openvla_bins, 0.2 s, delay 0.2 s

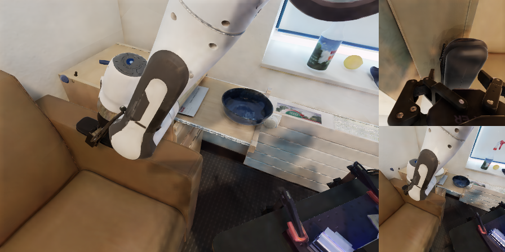R -275 28 663, -48 45 75, -45 61 -65, 85. Camera 468, 6 -71 -70

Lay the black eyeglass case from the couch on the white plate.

128 128 128 128 128 128 255
